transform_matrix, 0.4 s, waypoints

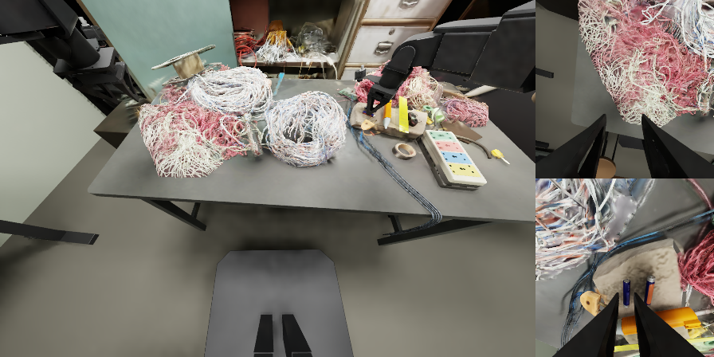R 703 -347 54, 0 1 -100, 72 -69 -1, 20. L 599 395 178, 17 2 -99, 19 -98 1, 49. Base. Camera 219 27 396, 51 1 -86, -1 -100 -1
right matrix: 0.689 0.725 -0.001 0.703 0.725 -0.689 0.008 -0.347 0.005 -0.006 -1.000 0.054; gripper: 0.020
left matrix: 0.967 0.188 0.169 0.599 0.187 -0.982 0.025 0.395 0.171 0.008 -0.985 0.178; gripper: 0.049
base: 0.000 0.000 0.000

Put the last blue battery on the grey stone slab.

right matrix: 0.713 0.702 -0.008 0.705 0.701 -0.713 -0.018 -0.351 -0.018 0.008 -1.000 0.063; gripper: 0.021
left matrix: 0.968 0.189 0.168 0.600 0.188 -0.982 0.023 0.395 0.169 0.009 -0.986 0.177; gripper: 0.050
